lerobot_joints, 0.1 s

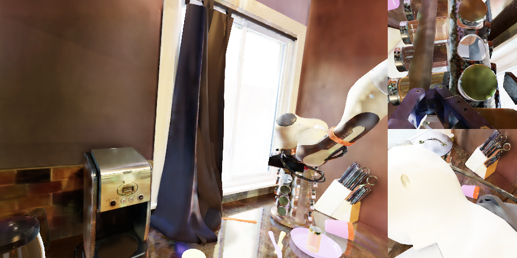R joints -36 -5 17 -131 -63 144 96, 549 -272 296, 28 -66 -70, 92 38 0, 69. Camera 50 619 538, 84 -54 -10, -54 -84 8
{"j1.pos": -35.8, "j2.pos": -4.8, "j3.pos": 16.6, "j4.pos": -131.0, "j5.pos": -62.7, "j6.pos": 144.3, "j7.pos": 95.6, "grip.pos": 79}

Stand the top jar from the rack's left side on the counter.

{"j1.pos": -35.6, "j2.pos": -5.0, "j3.pos": 16.5, "j4.pos": -131.2, "j5.pos": -62.5, "j6.pos": 144.3, "j7.pos": 95.3, "grip.pos": 73}
